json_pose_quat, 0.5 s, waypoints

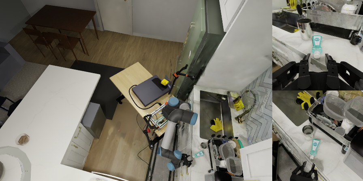R 551 -276 75, 28 85 -45, 95 -31 0, 36. Camera 380 -864 1732, -43 34 -84, 61 79 0
{"arm": {"position": [0.551, -0.276, 0.075], "rotation": [0.308, -0.689, -0.499, -0.426], "gripper": 0.036}}

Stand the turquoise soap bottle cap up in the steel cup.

{"arm": {"position": [0.565, -0.222, 0.026], "rotation": [0.310, -0.689, -0.496, -0.427]}}
